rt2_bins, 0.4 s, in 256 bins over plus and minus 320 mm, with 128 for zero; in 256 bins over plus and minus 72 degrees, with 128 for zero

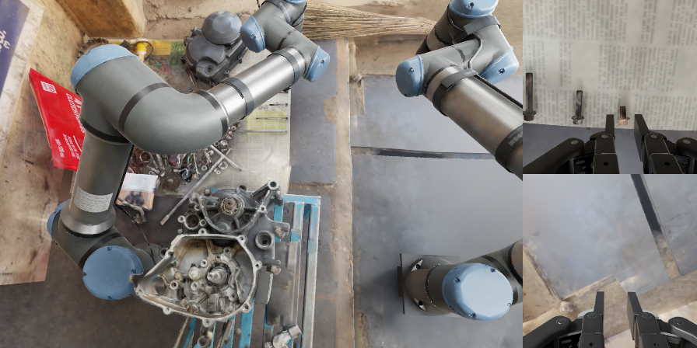R 559 -335 122, 0 0 -100, -89 45 0, 22. L 668 22 33, 0 0 -100, 100 10 0, 19. Camera 44 44 989, 25 4 -97, 5 -100 -3

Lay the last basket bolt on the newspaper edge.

0 128 128 128 128 128 128 192 126 128 134 128 128 128 198
